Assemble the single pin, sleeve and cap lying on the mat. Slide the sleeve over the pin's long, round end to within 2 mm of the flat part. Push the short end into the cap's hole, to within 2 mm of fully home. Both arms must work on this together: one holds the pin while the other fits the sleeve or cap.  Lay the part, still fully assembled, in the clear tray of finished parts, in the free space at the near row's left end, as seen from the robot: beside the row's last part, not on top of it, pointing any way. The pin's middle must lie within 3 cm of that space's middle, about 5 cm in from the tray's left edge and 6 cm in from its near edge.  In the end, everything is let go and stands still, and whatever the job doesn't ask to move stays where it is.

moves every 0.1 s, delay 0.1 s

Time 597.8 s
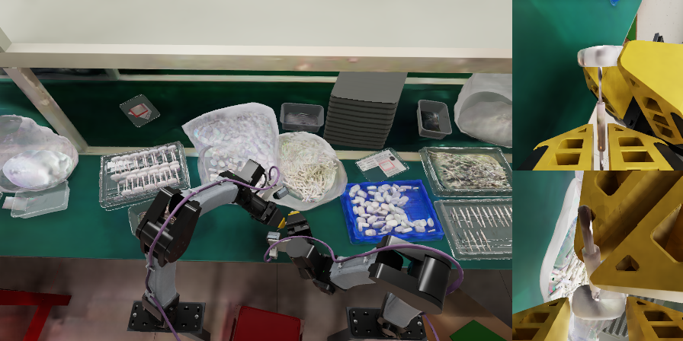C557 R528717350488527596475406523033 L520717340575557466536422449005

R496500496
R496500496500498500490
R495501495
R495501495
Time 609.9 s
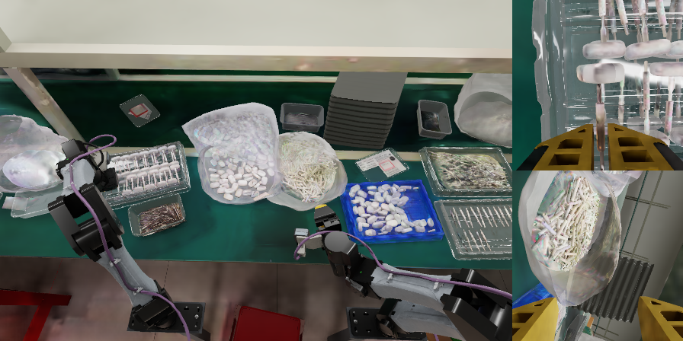C557 R546707349485527595474406522050 L375722383491594534597501523005

L504513498
L505517495
L507520493497500497496
L507520493497500497496
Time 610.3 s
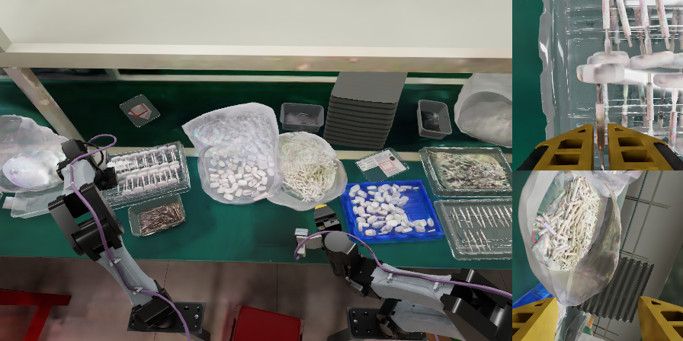C557 R546707349485527595474406522050 L374723384490593536597502523005

L507520493497500497496
L507520494498500498496
L507519494498500498496
L508518494497500497496
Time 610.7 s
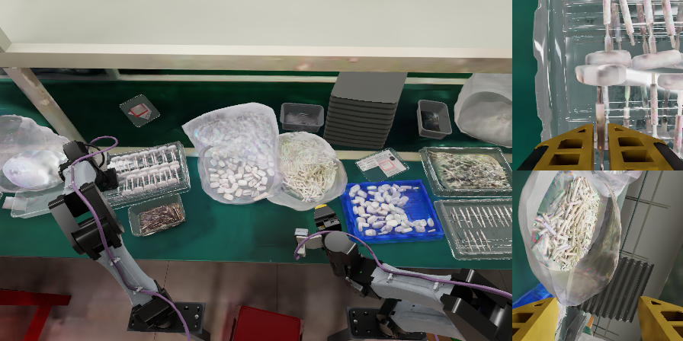C557 R546707349485527595474406522050 L374725385490593536597502523005

L508517492497500497496
L509517492497500497496
L509517492497500497496
L509517491496500496496
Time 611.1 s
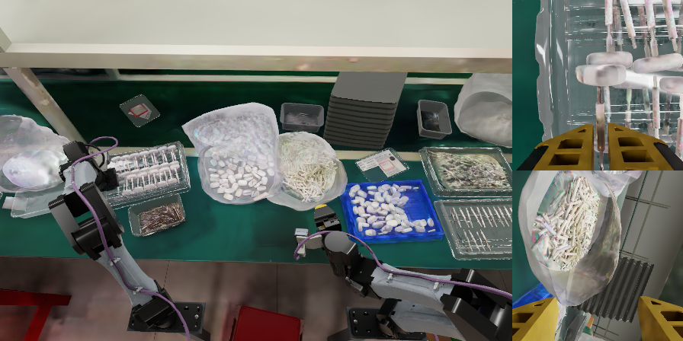C557 R546707349485527595474406522050 L373725385489592537597503523005

L509516491496500496496
L509516491496500496496
L509516491496500496496
L509515491496500496496
